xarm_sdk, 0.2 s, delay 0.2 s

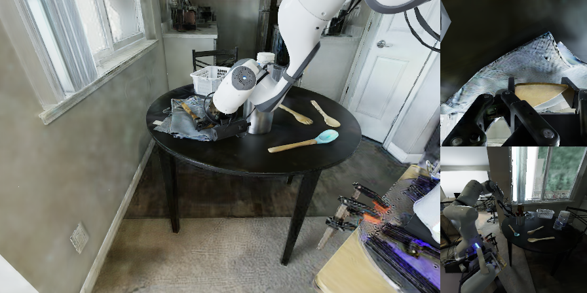R 718 227 44, 66 -7 -75, 11 99 0, 60. Camera 79 650 462, 65 -51 -56, -61 -79 2
arm.set_servo_cartesian([717.5, 226.8, 44.5, -179.8, 41.4, 174.0])
arm.set_gripper_position(586)

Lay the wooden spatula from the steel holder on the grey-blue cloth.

arm.set_servo_cartesian([712.5, 230.0, 44.0, -179.9, 41.0, 174.8])
arm.set_gripper_position(193)
